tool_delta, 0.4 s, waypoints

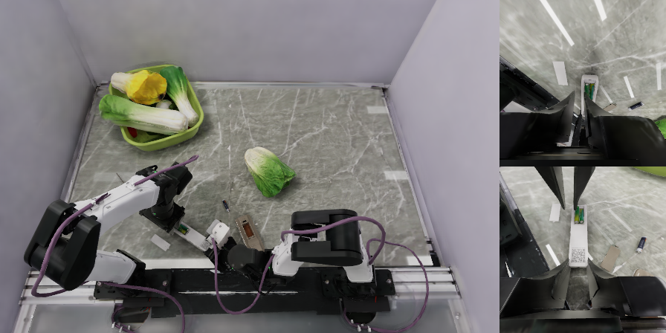R -92 950 294, -79 34 51, 54 0 84, 35. L -203 920 342, -20 98 4, 55 8 83, 21. Camera 969, 2 86 51, 100 -3 0

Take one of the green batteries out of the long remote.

R500500500500500500488 L503515497493502498499
